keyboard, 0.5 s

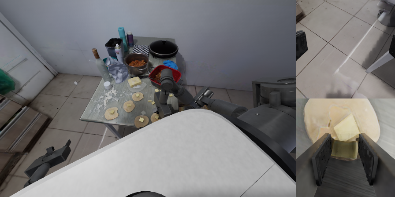R 81 670 321, -3 100 -2, -29 1 96, 30. L -584 738 129, -34 65 68, 89 0 45, 94. Base. Head -27 55. Camera 715, 0 82 57, 100 0 0

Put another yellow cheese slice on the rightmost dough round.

R> a16 f15 s1 x5
